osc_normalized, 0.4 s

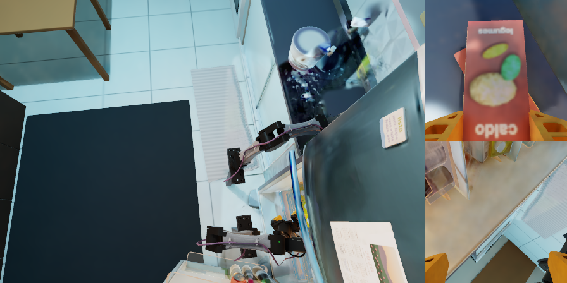R 187 -111 82, 48 60 -64, -72 -15 -68, 77. L 496 219 77, 57 -26 -78, -40 -92 1, 41. Camera -166 -89 1248, 4 31 -95, 99 -11 0

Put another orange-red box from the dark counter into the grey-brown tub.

[-0.001, 0.200, 0.001, 0.328, 0.270, 0.051, -0.67, 0.003, 0.000, 0.005, 0.001, -0.003, 0.000, 0.31]
